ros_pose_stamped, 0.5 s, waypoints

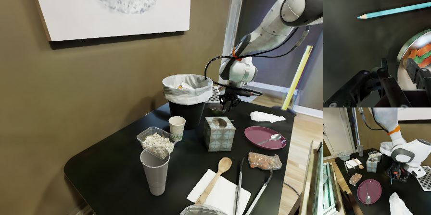R 550 -348 50, 12 9 -99, 86 48 14, 35. Camera 209 603 553, 63 -63 -46, -72 -69 -3
pose: {position: {x: 0.5504, y: -0.3478, z: 0.0495}, orientation: {x: 0.504, y: 0.861, z: 0.067, w: 0.028}}
gripper: {position: 0.0350}

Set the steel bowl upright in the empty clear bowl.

pose: {position: {x: 0.5517, y: -0.3507, z: 0.0500}, orientation: {x: 0.497, y: 0.864, z: 0.066, w: 0.039}}
gripper: {position: 0.0000}
